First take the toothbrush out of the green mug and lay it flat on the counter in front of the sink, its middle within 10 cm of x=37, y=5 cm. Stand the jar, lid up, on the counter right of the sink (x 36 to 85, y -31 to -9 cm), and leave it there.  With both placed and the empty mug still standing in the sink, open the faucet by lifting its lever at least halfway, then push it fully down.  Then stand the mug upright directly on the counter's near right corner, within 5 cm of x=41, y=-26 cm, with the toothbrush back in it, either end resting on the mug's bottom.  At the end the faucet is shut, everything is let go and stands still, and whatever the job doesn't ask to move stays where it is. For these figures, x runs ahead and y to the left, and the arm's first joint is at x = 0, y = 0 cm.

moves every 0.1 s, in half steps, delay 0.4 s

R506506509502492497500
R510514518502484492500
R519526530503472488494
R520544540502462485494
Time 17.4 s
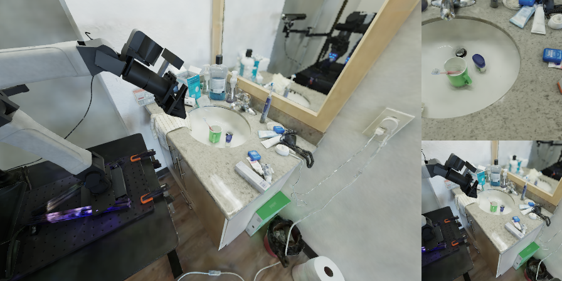C545 R476582362565567537550500413074

R523552547503454483494
R528550550505450480500
R532548555505448477494
R534550559505448477500
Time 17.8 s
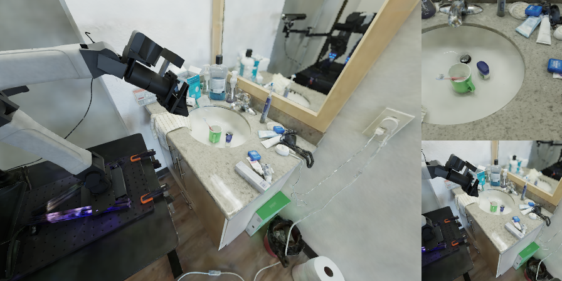C545 R478583365565562545558499418066

R532554559505446477493
R531554557506446478500
R528552554507446476494
R528552554506446475500
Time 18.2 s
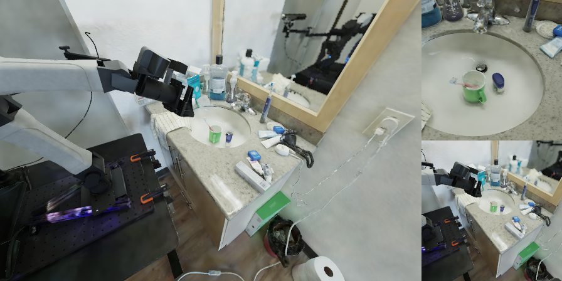C545 R482589372558554560574494433059

R523552554506446475494
R521552553506446475500
R520554552507446476493
R519552549507446476500
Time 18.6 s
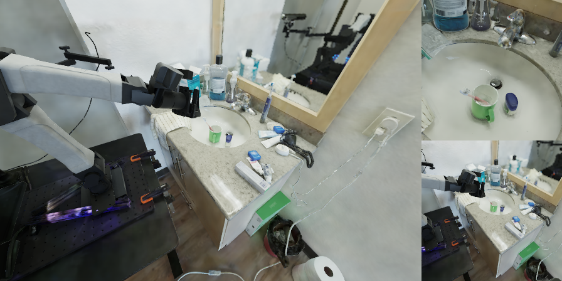C545 R487595380547547575587488453052

R521548550508446475494
R524538552509446473500
R527530552511446471494
R525530551511446471500
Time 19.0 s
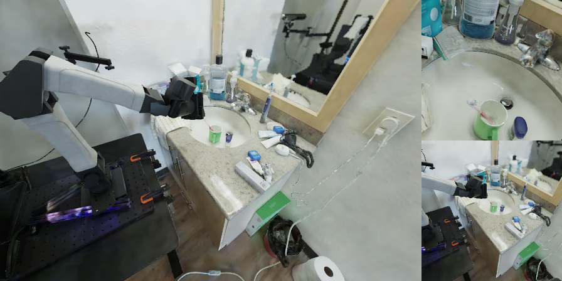C545 R491604388531541586595480475042

R522546549509448473494
R515560544509452477500
R503558533507462485500
R494560522504474493500
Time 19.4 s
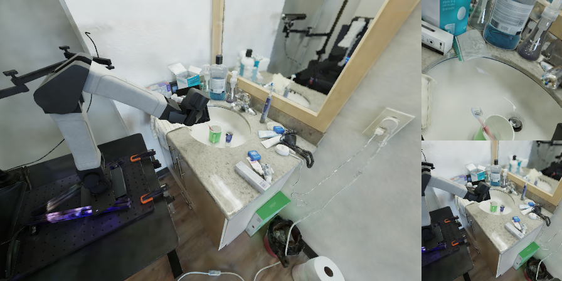C545 R496609396513534593595470498035

R490552517502482497500
R491550515501486498500
R496548514501490498500
R497542512501492498500
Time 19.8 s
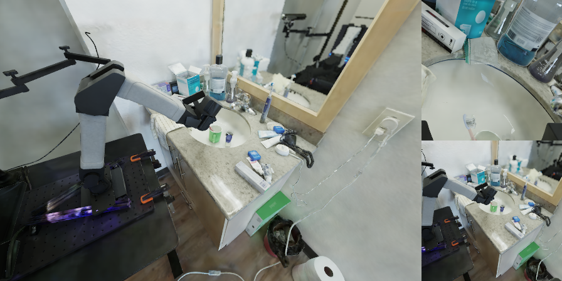C545 R499616402499530595590460514032

R495536511503492499500
R494534513503494499500
R493534512502494501500
R492536514
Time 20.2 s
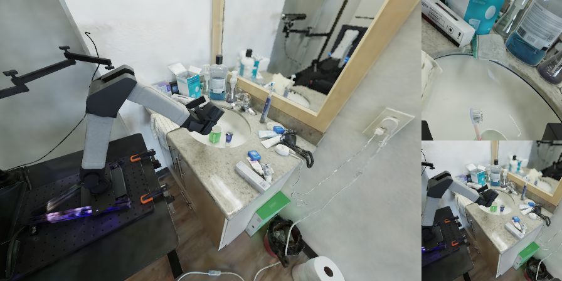C545 R499622403496530595590459517032

R488538512500494504500
R488534509500496504500
R489530507
R490524505
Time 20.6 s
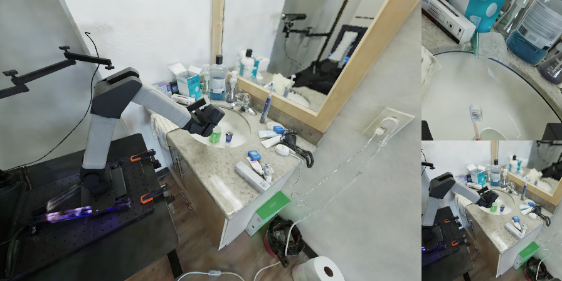C545 R500623404496529596589457517032

R488526504499496506500
R486528503499496506500
R486528503499496506500
R487526502499496506500
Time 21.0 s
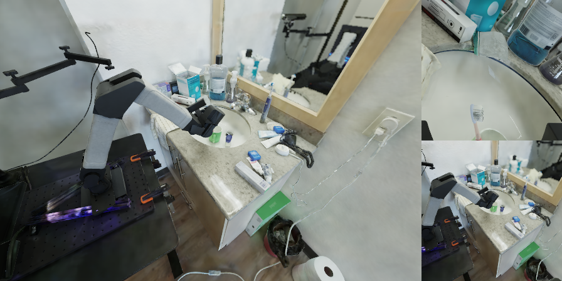C545 R500624405496529596588456517032

R490518501
R493510500
R496504500
R497502498
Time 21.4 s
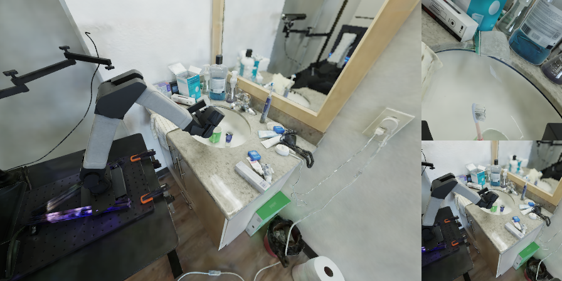C545 R500627405495529595589457518032

R497502498
R497504498
R497504498
R497504498
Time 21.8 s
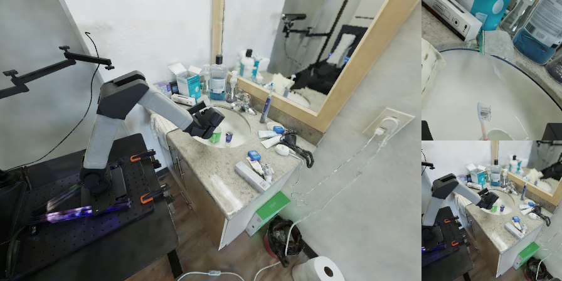C545 R499627405493529595589458519032

R497504498
R497504498
hold
hold
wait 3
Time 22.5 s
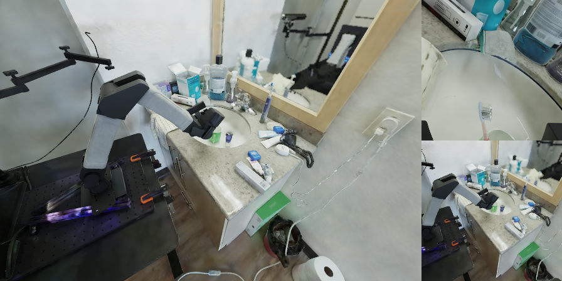C545 R499628405493529595589458519032

R502516515
R507532530499500497500
R511546544
R518544546
R531524542502504492500
R542500535506506487500
R545488530507508485500
R542488528506508487500
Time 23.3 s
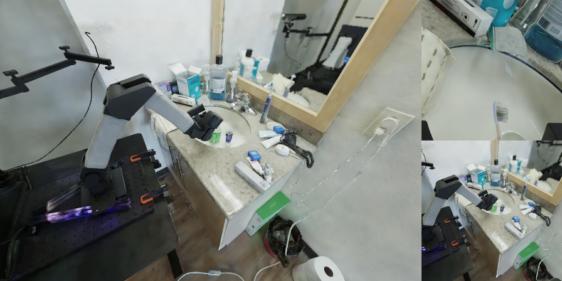C545 R495637409489531594590462523032

R535492526504506490500
R530494523504506490500
R530496520502506492500
R530496520502506492500
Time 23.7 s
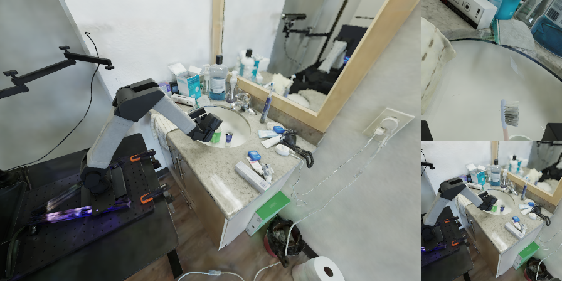C545 R497640413490530595589460522032

R530498520502506492500
R529492518502506492500
R527488514502506492500
R526486511502506492500
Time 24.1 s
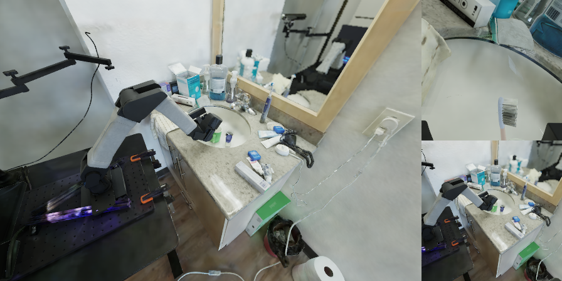C545 R498642415490530595589460522032

R524486510502506492500
R524486510502506492500
R524486510501506494500
R521488508503504495500
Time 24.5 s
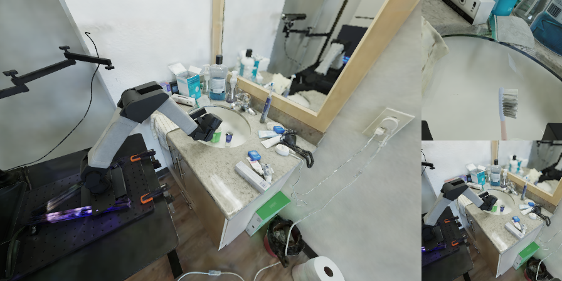C545 R498643416490530595589460522032

R516490505
R507498500
hold
hold
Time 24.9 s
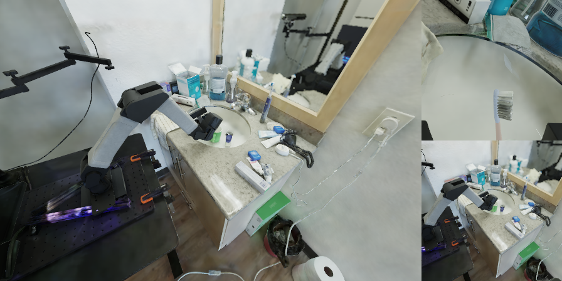C545 R500641418493530595588457520032

hold
hold
hold
R500500504
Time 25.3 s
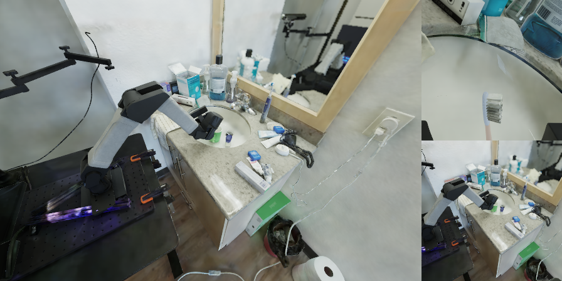C545 R501641418493529595588457519032

R498500511
R498500515
R497498520
R497498517
R497496512
R499498506
R500498504
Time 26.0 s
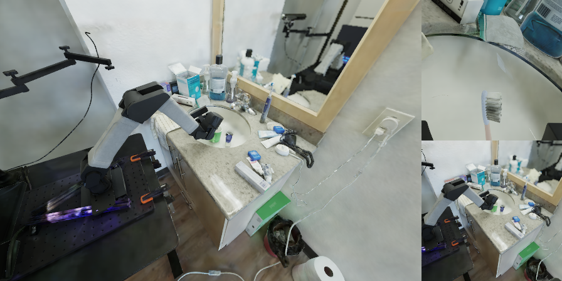C545 R501641418494529595588457519032

R500498504
R500498504
R500498504
R498498503
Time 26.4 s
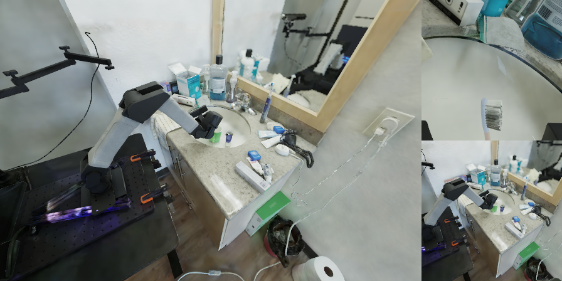C545 R501641420494529595588457519032

R498500503
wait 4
R500500500500500500467
R500500500500500500467
R500500500500500500481
R500500500500500500495
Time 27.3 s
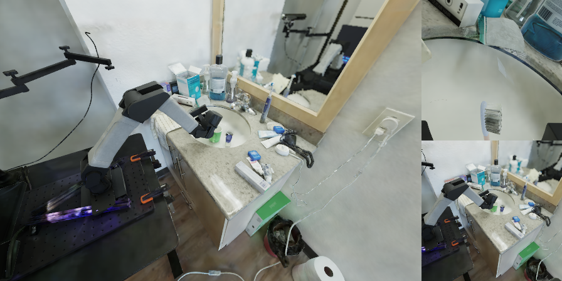C545 R501641420493529595588457519032

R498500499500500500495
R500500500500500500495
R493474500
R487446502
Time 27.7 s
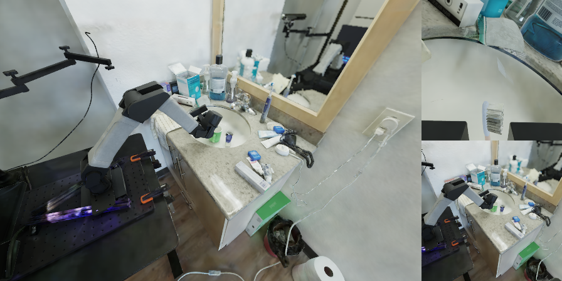C545 R501641420493529595588457519005

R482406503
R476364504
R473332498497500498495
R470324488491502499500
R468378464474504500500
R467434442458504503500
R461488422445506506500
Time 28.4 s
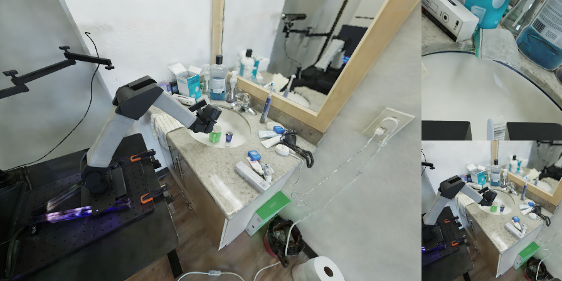C545 R499627422493529595588456520000

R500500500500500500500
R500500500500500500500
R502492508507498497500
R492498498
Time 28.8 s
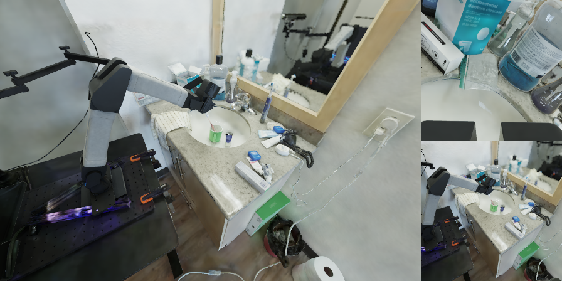C545 R498609418497540592587456522000

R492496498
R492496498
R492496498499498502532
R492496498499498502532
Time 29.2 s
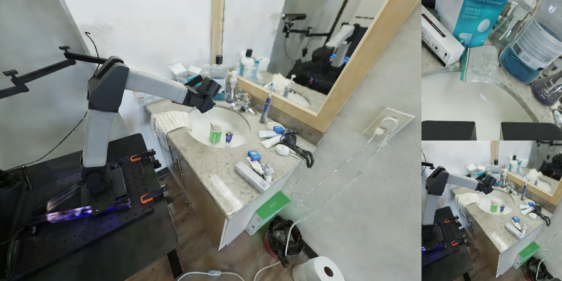C545 R499609419498540592587455521000

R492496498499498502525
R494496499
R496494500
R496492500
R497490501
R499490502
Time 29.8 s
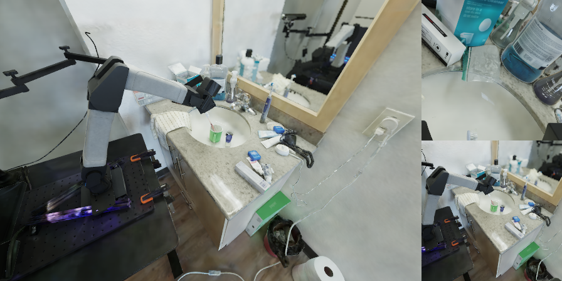C545 R498610418498541591587457522032

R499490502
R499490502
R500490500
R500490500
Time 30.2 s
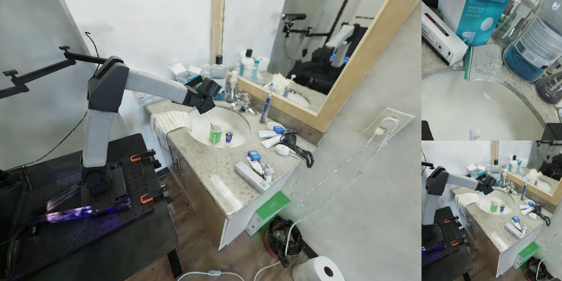C545 R498610418497541591588457522032

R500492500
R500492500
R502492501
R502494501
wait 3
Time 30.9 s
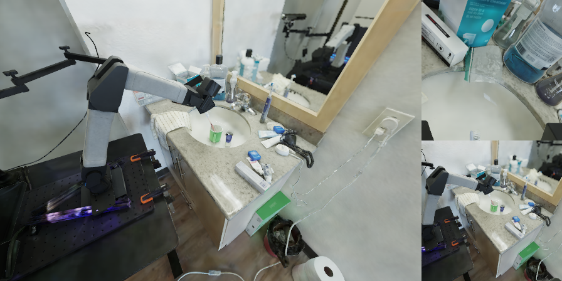C545 R498610418497541591587457522032

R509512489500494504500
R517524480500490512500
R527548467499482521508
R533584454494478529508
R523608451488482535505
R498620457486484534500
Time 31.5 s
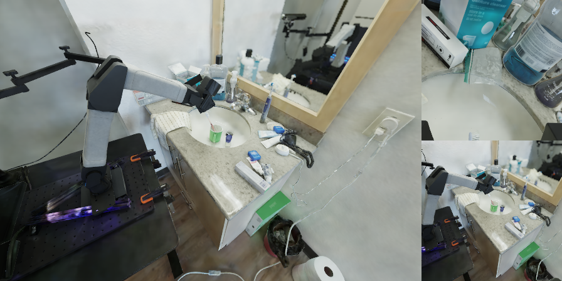C545 R498606419494539592586455524032

R479608473488486530500
R479588485493488524500
R487576490496490518500
R493570489497494517500
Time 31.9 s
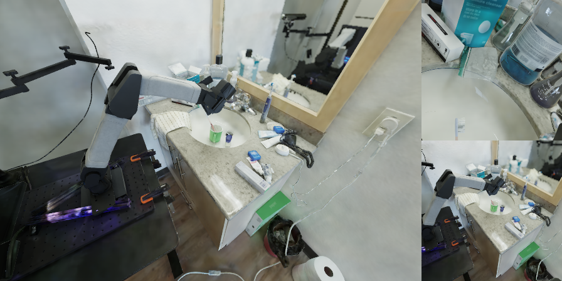C545 R506612413485539591587461531041

R496566491496496514500
R495564492496498514500
R497564493495498511500
R497564493495500511500
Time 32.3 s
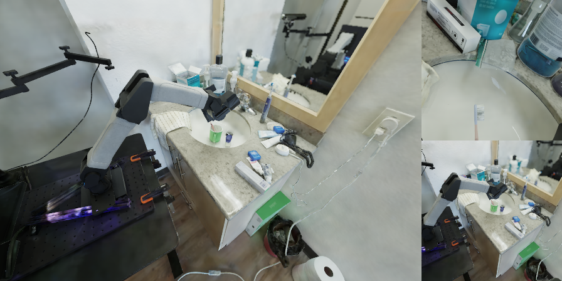C545 R504618413478539589587466536041

R499564495495500511500
R499560495495502511500
R500558493496502510500
R500554493496502510500
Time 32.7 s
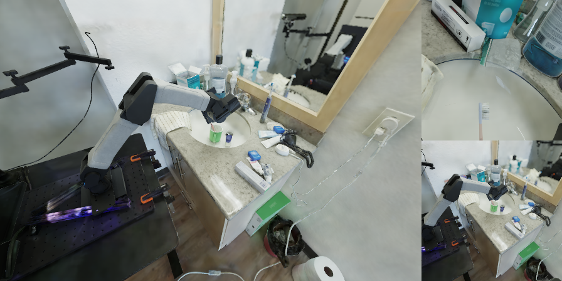C545 R504621413476539589587467538041

R500554493496502510500
R498554492495502511500
R497554489495502511500
R496550491495502511500
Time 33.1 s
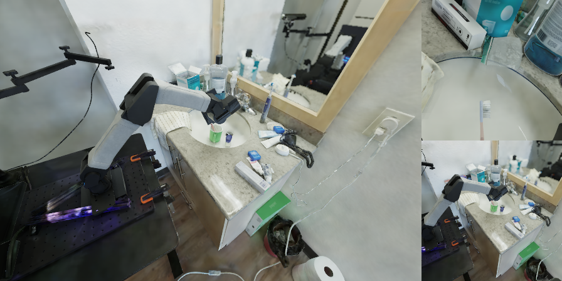C545 R504621413476539589587467538041

R494538494496500510500
R496518495
hold
R502492497
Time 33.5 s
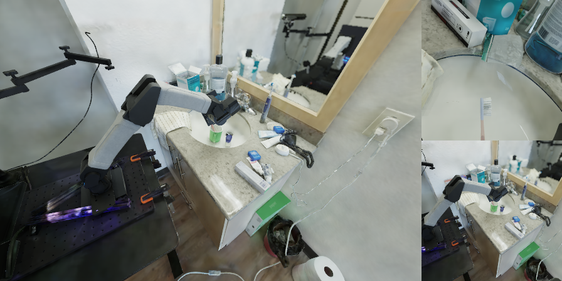C545 R504626413475539589587470538041

R502492497
R502492497
R501494498
R500494500
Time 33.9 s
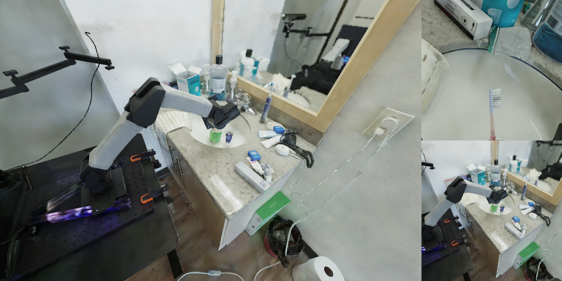C545 R503629413474539588588472538041

R499494502
R499494502
R501494503
R502492501
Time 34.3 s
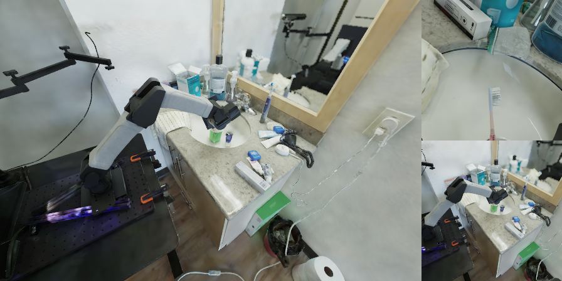C545 R503629412474539588588473538041

R501506517
R500518535
R501530548500500496500
R501542557
R498544546
R500548538
